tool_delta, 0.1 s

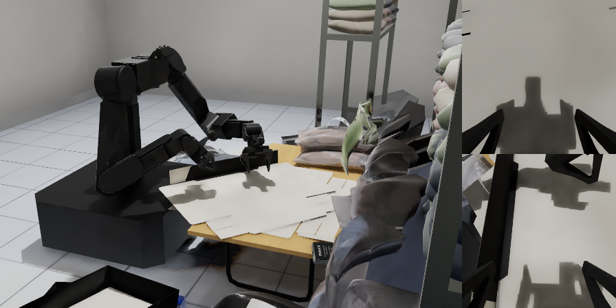R -91 688 1774, 55 75 37, 47 9 -88, 99. L 112 715 1776, 14 77 -62, -97 -1 -23, 79. Camera 793, 0 34 94, 100 0 0

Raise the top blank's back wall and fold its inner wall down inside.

R489549497497497501501 L505522507500501502501
